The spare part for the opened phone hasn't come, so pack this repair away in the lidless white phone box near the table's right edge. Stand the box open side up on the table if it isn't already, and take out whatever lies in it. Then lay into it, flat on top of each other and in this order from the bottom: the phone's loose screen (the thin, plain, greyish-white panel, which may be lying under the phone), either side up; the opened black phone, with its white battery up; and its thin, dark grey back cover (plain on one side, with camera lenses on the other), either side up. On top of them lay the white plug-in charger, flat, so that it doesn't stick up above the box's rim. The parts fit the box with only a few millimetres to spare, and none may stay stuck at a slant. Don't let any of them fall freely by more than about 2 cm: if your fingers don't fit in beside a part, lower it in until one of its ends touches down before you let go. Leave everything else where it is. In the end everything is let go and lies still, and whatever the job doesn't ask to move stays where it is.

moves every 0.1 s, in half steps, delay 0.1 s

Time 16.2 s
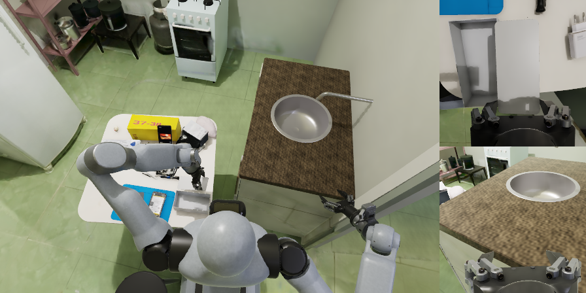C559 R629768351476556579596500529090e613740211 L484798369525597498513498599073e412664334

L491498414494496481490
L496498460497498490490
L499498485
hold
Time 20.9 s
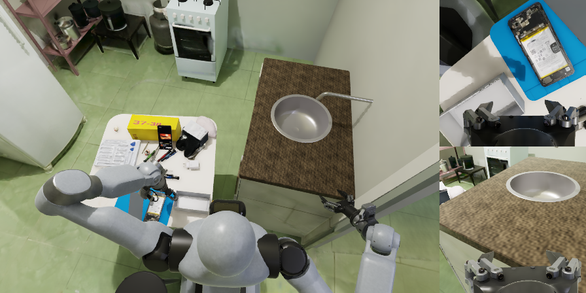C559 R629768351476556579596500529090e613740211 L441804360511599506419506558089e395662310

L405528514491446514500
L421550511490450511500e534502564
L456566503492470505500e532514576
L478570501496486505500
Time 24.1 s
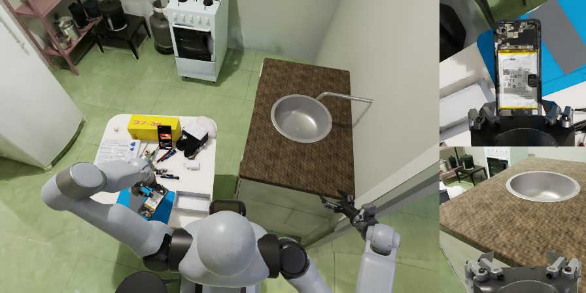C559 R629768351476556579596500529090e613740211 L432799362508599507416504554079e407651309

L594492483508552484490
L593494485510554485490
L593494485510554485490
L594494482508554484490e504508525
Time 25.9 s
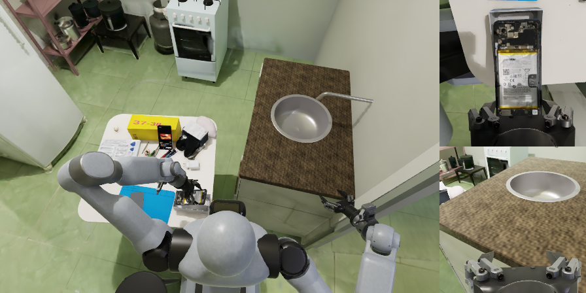C559 R629768351476556579596500529090e613740211 L482797354541591495511501599079e409657323

L491550501
L492550499
L492548499
L496536500
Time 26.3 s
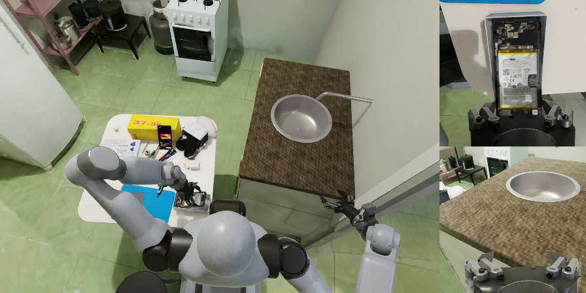C559 R629768351476556579596500529090e613740211 L481807355541591495511501599079e409662331

L496526500
L499518502
L499512502
L500506500
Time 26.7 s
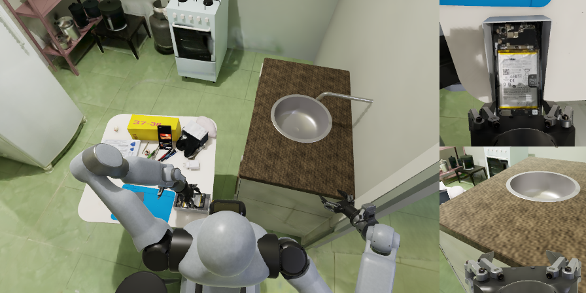C559 R629768351476556579596500529090e613740211 L480811354541591494511501599079e410665334

hold
hold
hold
L499500502502498501514
L499500502502498501507
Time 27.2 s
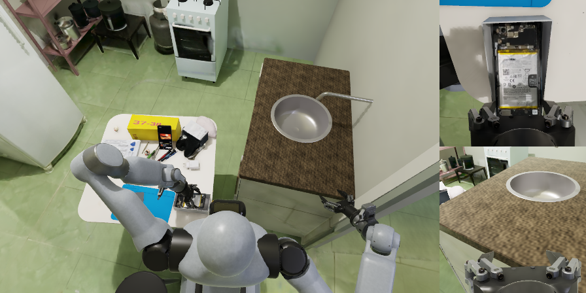C559 R629768351476556579596500529090e613740211 L480812355541591495511501599079e410665334

L501500498500500500505
hold
hold
hold
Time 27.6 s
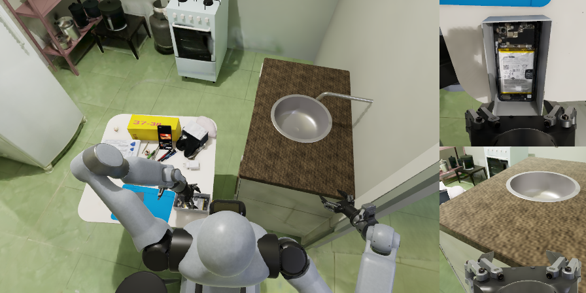C559 R629768351476556579596500529090e613740211 L480811355541591495511500599085e409665333

L497480501501486503500
L496458500500472506500
L461460502497458509500
L424472508494446511500
L396490510491442512500
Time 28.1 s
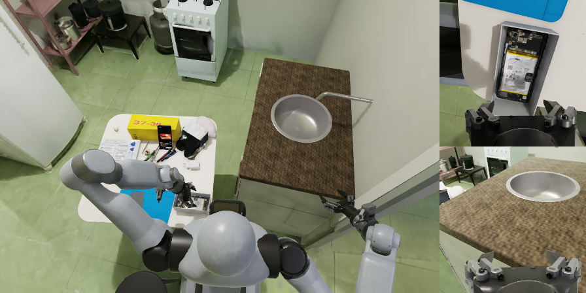C559 R629768351476556579596500529090e613740211 L474805356536593503485503599085e406660325

L383502512490442511500
L376508514490440511500
L372508519491440512500
L372506517491442512500
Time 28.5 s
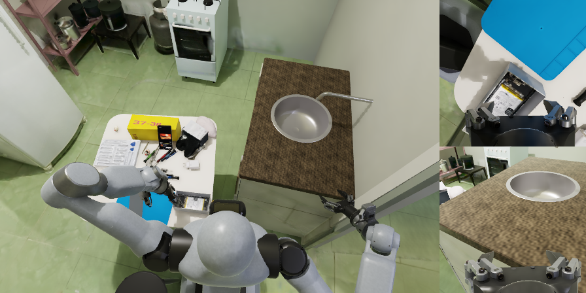C559 R629768351476556579596500529090e613740211 L451806358526596509444507583085e400658312

L372506517489442513500e501488479
L370508516489440513500e505492491
L367506519491442514500
L368506517489442513500
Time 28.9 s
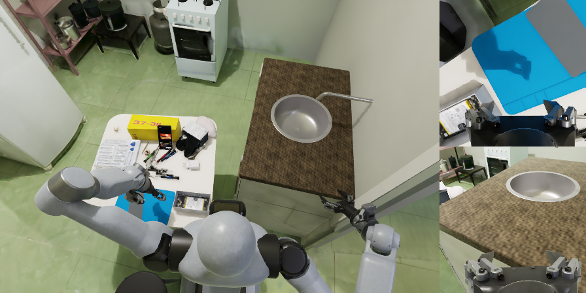C559 R629768351476556579596500529090e613740211 L422807360513599509411507545085e399657308

L368506517489442513500
L377518516489444513500
L384530513490446511500e505520549
L427550507493462508500e502530558
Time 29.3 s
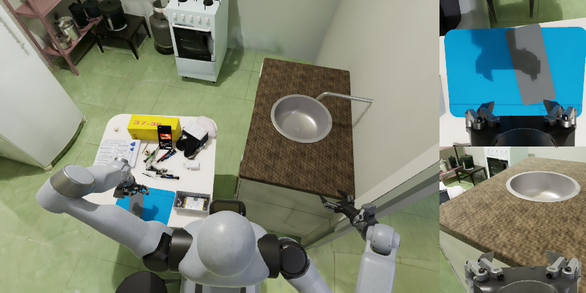C559 R629768351476556579596500529090e613740211 L401810363504600504400503509085e399659311

L460564504495478507500
L493554502496488500500
L497538501498494499500
L499516504
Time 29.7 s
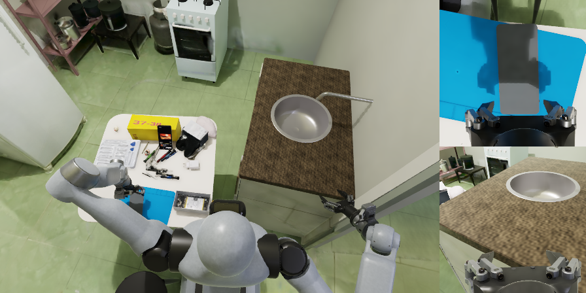C559 R629768351476556579596500529090e613740211 L393821363501600501400501493085e397665320

L500506500e508500512
Le510496512
hold
hold
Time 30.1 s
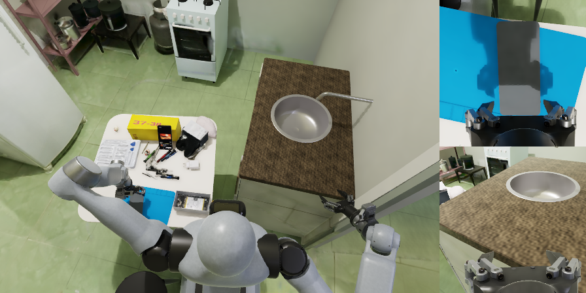C559 R629768351476556579596500529090e613740211 L394822364501600501400501492085e398666322

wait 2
L499504502
L497508501
L499510502
L501510503
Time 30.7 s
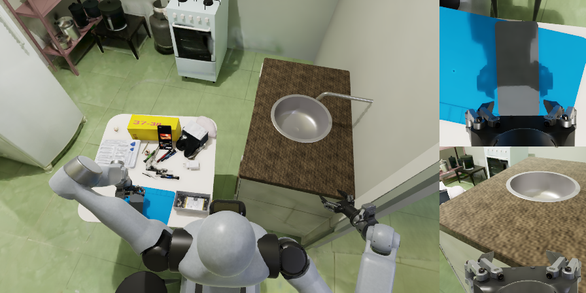C559 R629768351476556579596500529090e613740211 L393823364500600501400500492085e398667322

L499510502499500502500e507504515
L499512502e508506518
L499508502
L499506502
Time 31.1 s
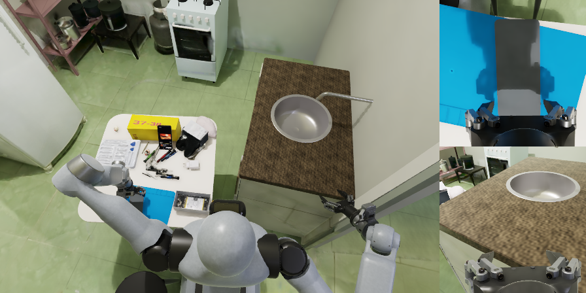C559 R629768351476556579596500529090e613740211 L393825364500600500400500492085e398668325

L499506504
L499506502
L500508500
L500508500
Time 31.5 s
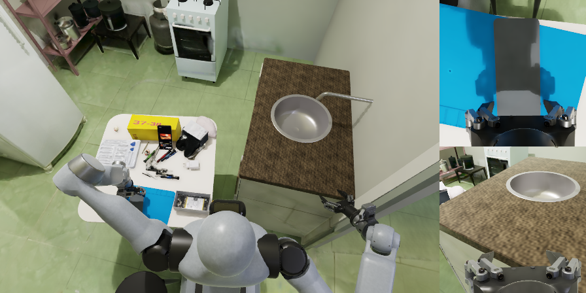C559 R629768351476556579596500529090e613740211 L393826364500600500400500492085e398669325

L500500500
hold
L500500500
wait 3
L501498498500500500486
L501496498500500500486
L498498499499500502460
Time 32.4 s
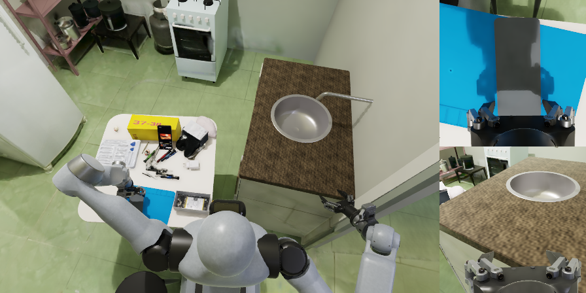C559 R629768351476556579596500529090e613740211 L393826364500600501400500492079e398669325

L494500498499500502460
L494500498499500502460
L494500498497500501460
L494500498497500501460
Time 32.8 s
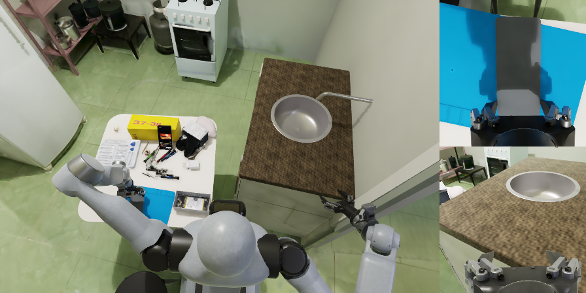C559 R629768351476556579596500529090e613740211 L393826364500600500400500492074e398668325

L496502499
hold
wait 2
L498472499502508501490
L498442499502514501490
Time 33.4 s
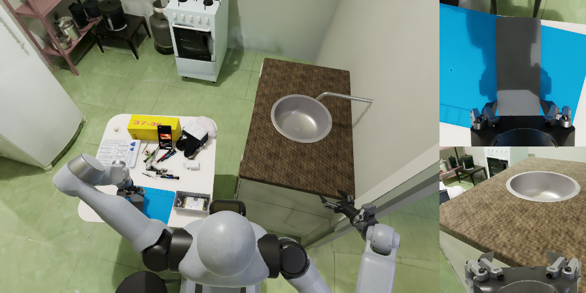C559 R629768351476556579596500529090e613740211 L393825364499600500400499493074e399667324

L506402502504520500490
L506380502505526498490
L540398500508538496490
L574424496508550495490e551438455
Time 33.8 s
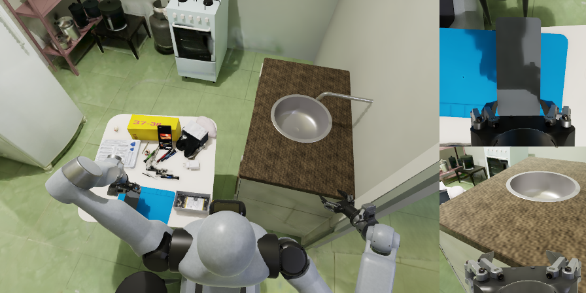C559 R629768351476556579596500529090e613740211 L394806364500600503401500512074e405655315

L612462486505554491490e541460475
L619488484505554491490
L632500483504556489490
L631498485506556489490
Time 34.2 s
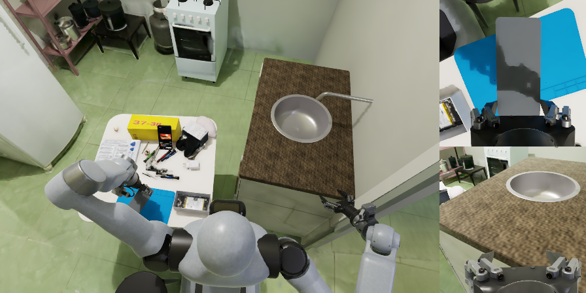C559 R629768351476556579596500529090e613740211 L415799362507600506413503549074e411647309

L631498485506558489490
L630498482504558489490
L628500481503558491490
L628500481505558491490
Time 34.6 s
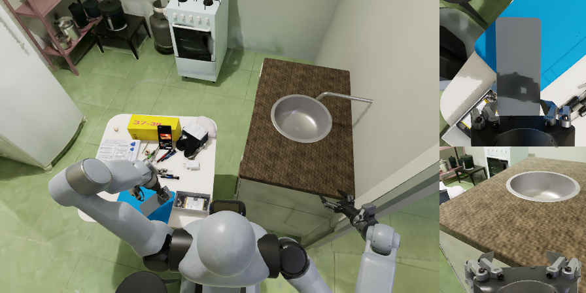C559 R629768351476556579596500529090e613740211 L440799359516598506441505581074e414647312

L628500481505558491490
L627500481505556491490
L626500483505556491490
L626500483505558491490
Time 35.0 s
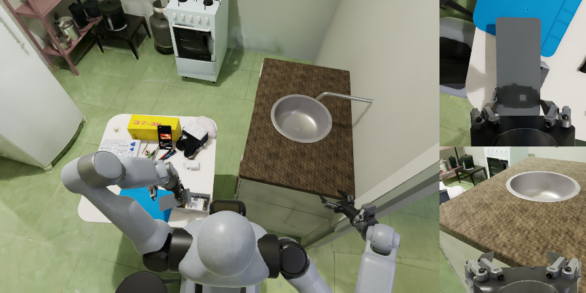C559 R629768351476556579596500529090e613740211 L469799356525597501484503599074e420648321

L599500486503546492490
L570500490502532494490
L534498495501514498490
L511498498
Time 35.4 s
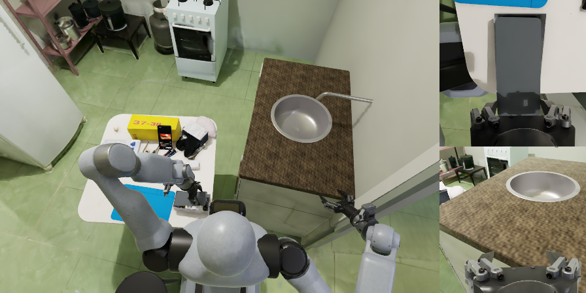C559 R629768351476556579596500529090e613740211 L484799354528596497508501600074e426649328

hold
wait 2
L498514499500502500490
L496530499
L492548499
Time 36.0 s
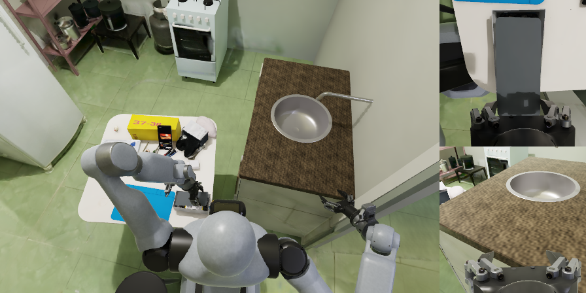C559 R629768351476556579596500529090e613740211 L484802354529596497509500600074e426651331

L489558500
L492548499
L494536498
L497522501
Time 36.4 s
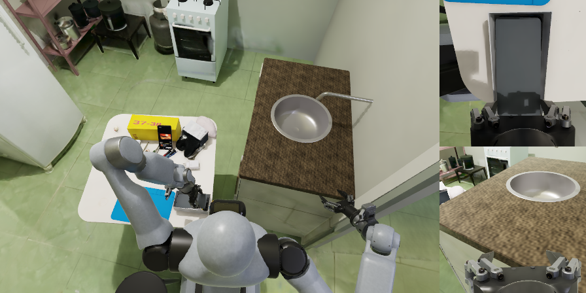C559 R629768351476556579596500529090e613740211 L483811354529596497509501600074e427657338

L498516499
L499508502
hold
hold
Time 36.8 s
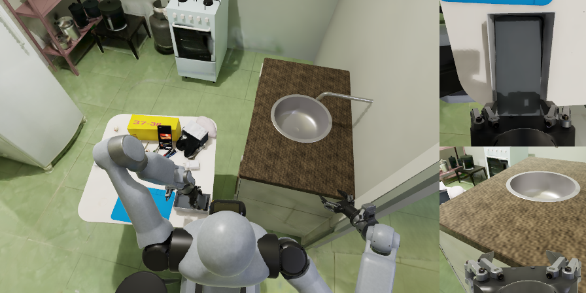C559 R629768351476556579596500529090e613740211 L483813353529596497509501600074e427659340

hold
L499500502500502500514
L499500502500502500507
L500500500500500500505
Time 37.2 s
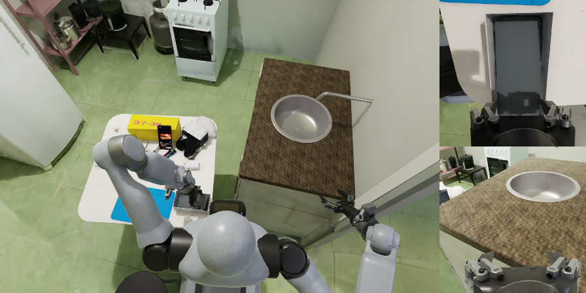C559 R629768351476556579596500529090e613740211 L483813354529596497510500600078e428659340

hold
hold
hold
L499470502501498503500
L499442504500498506500
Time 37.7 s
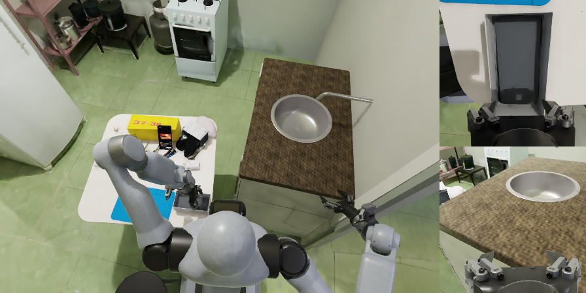C559 R629768351476556579596500529090e613740211 L482813354528596497509501600081e428658340

L489452558502496511477
L481474608503494514477
L475492636505492515485
L475504636505492515500
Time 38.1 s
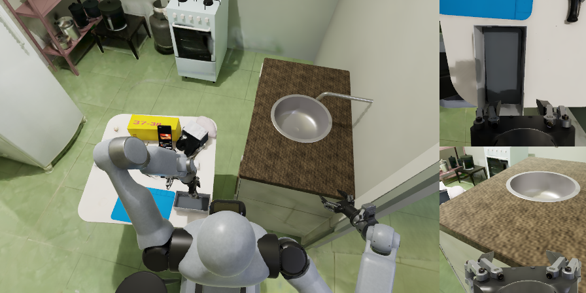C559 R629768351476556579596500529090e613740211 L479805366520598497505502600061e432654337

L474510633503492516500
L475508636503494516500e517546551
L477508637503494514500e509554550
L480508635502492511500
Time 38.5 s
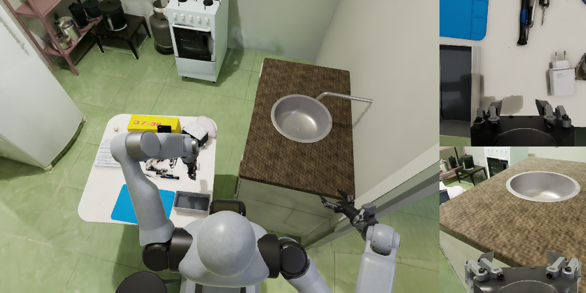C559 R629768351476556579596500529090e613740211 L473807392508600499500501600059e439660346

L481524610502492511500
L485538586505494510500
L494538540502496507500e491550531
L497530514e474538518
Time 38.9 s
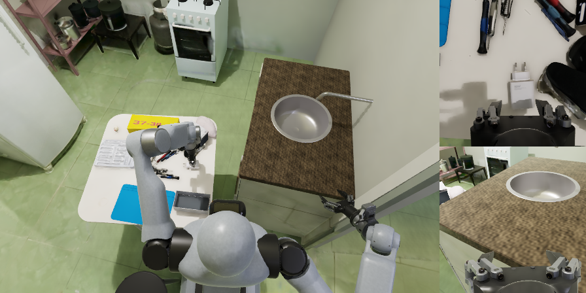C559 R629768351476556579596500529090e613740211 L469813412500600500496500600059e444671355

L506516500
L503504503
L502498505
L500498504
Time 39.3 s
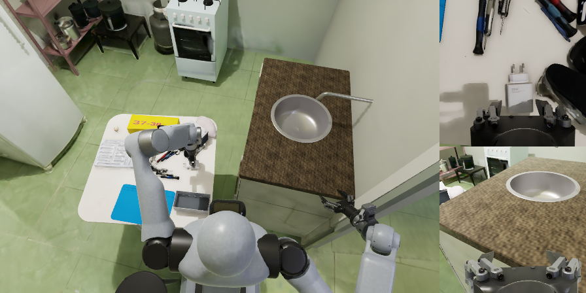C559 R629768351476556579596500529090e613740211 L469816412500600500495500600059e442675357

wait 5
L501510503500498500500
L505518504500494500500
L504524501
L504526501e481528510
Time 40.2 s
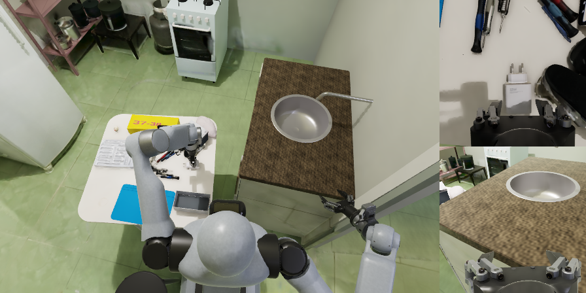C559 R629768351476556579596500529090e613740211 L470818413500600500492500600059e441677358

L503522499e476526508
L505516498
L504506501501500498460
L502502501500500500460
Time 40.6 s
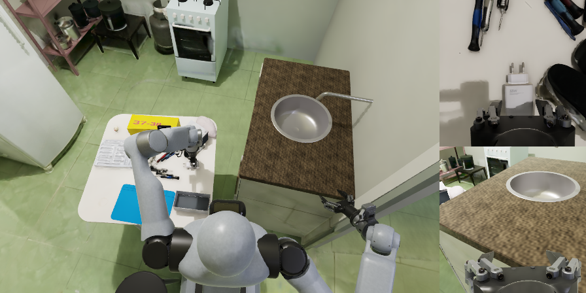C559 R629768351476556579596500529090e613740211 L470822413500600500492500600054e439681360

L500500500500500500460
L500500500500500500460
L501500498500500500460
L501500498500500500460
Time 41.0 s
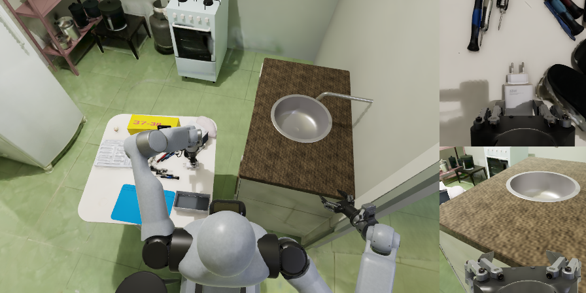C559 R629768351476556579596500529090e613740211 L470822413500600500492500600046e438681359

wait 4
L500470500
L500442500500502500490
L500404500500504500490
L499384491500504500490
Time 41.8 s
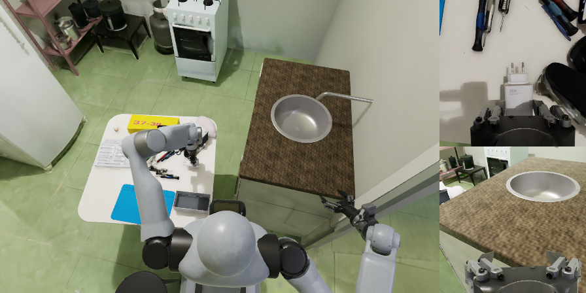C559 R629768351476556579596500529090e613740211 L470814412500600500493500600046e438676356

L500416449502508501490e467434445
L502460403502510501490e457444444
L508498369496512499490
L510508369498512499490
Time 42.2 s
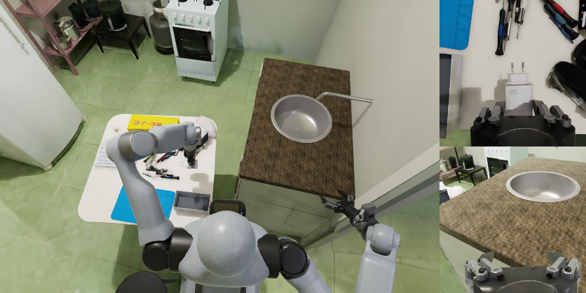C559 R629768351476556579596500529090e613740211 L471801400500600501499499600046e432664347

L506514368498510499490
L507514366498510499490
L504514367498512499490e504468467
L504514367497512501490e517466472
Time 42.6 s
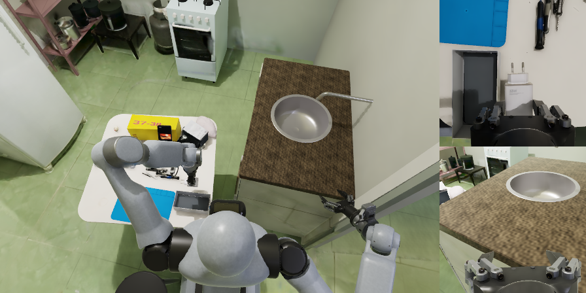C559 R629768351476556579596500529090e613740211 L472803374501600501506499600046e426658339

L500512397497510503490
L500508425497506501490
L499504468
L500500487e510492497
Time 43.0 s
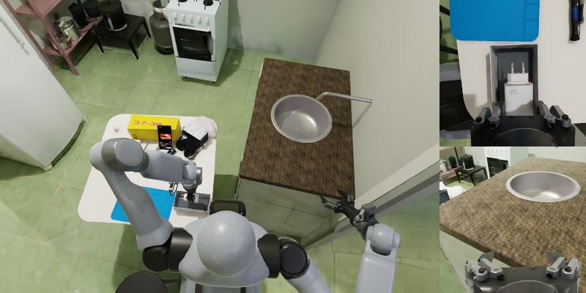C559 R629768351476556579596500529090e613740211 L473806356500600500511500599046e428654336

Le510492497
hold
hold
hold
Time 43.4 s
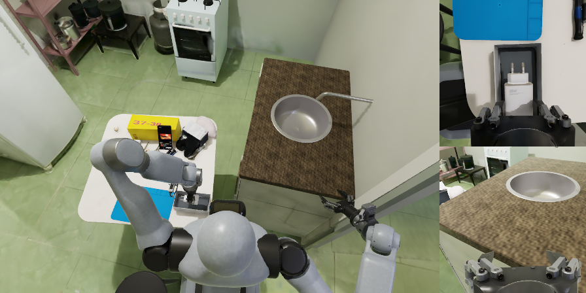C559 R629768351476556579596500529090e613740211 L473806355500600500511500599046e429654336

L499512502
L501524503
L500542500
L500552500
L499546497
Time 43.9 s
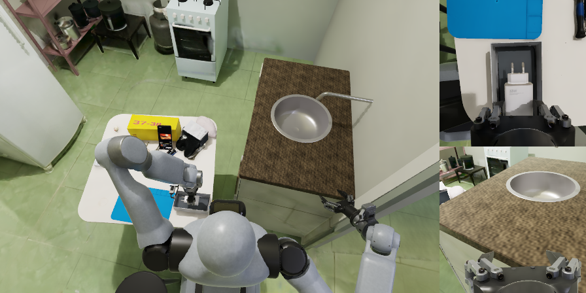C559 R629768351476556579596500529090e613740211 L473812355500600501512499599046e430657340

L499536497
L500522500
L500514500
L501506503
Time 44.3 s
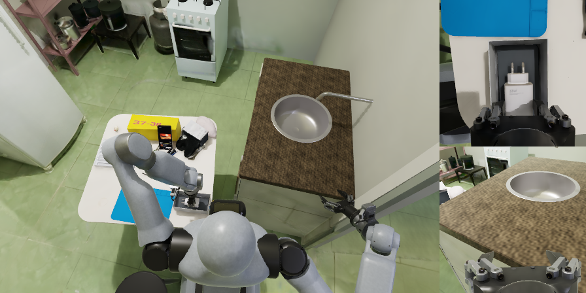C559 R629768351476556579596500529090e613740211 L473818355500600500511500599046e431662345

L502504501
hold
hold
hold
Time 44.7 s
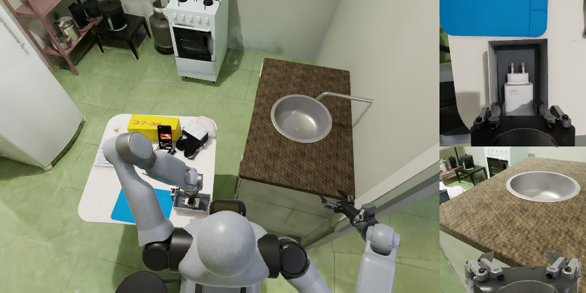C559 R629768351476556579596500529090e613740211 L473818355500600500512500599046e431663346

hold
L500500500500500500514
L500500500500500500507
L500500500500500500505
hold
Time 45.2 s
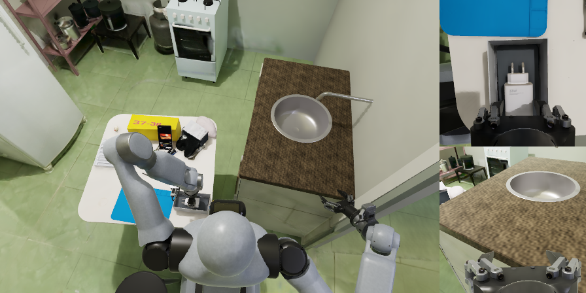C559 R629768351476556579596500529090e613740211 L473819355500600500512500599053e431663346

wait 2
L500474500
L500450500
L491416514501500498537
L481392523501500498537
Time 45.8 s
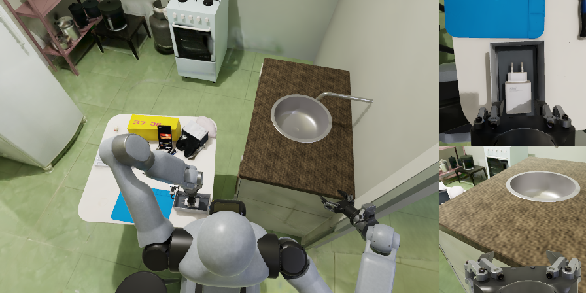C559 R629768351476556579596500529090e613740211 L473811355500600499512501599058e430658341

L476408531503500499527e487438414
L477436532502500501509e496460441
L482470519
L495490509
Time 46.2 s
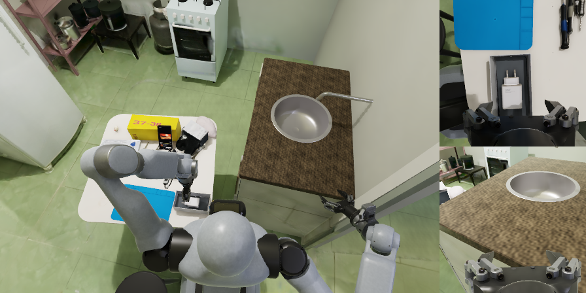C559 R629768351476556579596500529090e613740211 L469796360500600499512501599089e427648327

hold
hold
hold
hold
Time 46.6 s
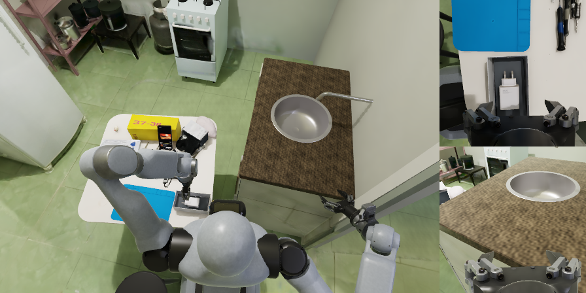C559 R629768351476556579596500529090e613740211 L468795361500600500512500599089e427647326

hold
hold
hold
hold
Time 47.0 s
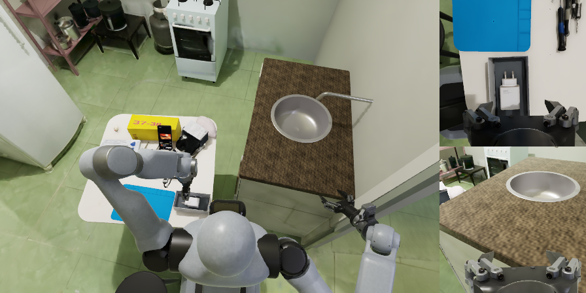C559 R629768351476556579596500529090e613740211 L468795360500600500512500599089e427647326

hold
hold
hold
hold
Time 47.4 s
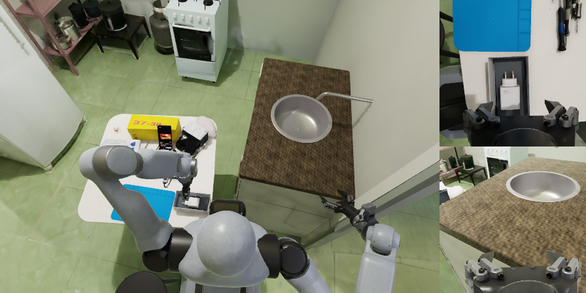C559 R629768351476556579596500529090e613740211 L468795360500600500512500599089e427647326

done
